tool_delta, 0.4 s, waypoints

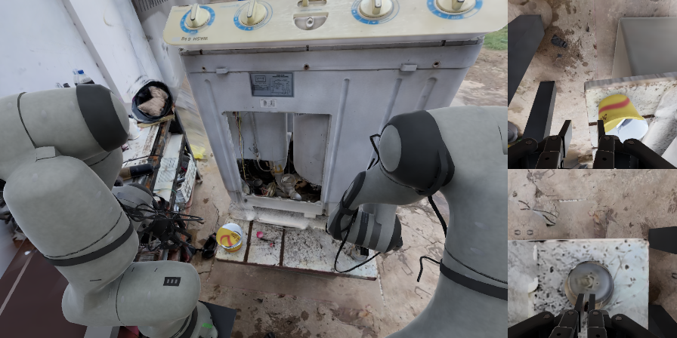R 300 912 410, 0 100 0, -23 0 -97, 8. L -357 812 431, 51 86 -1, 21 -11 97, 32. Camera 967, -9 72 69, 99 12 0

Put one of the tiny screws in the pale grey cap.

R507500499500500499492 L500500500500500500501
